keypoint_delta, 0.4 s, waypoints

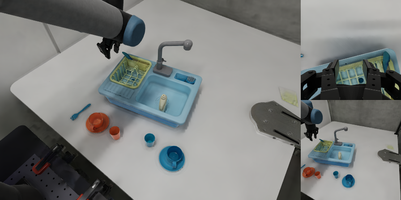R -163 550 652, -17 98 12, 63 1 78, 40. Camera 742, 0 81 59, 100 0 0

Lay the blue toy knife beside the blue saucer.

R562514573509500490481499497
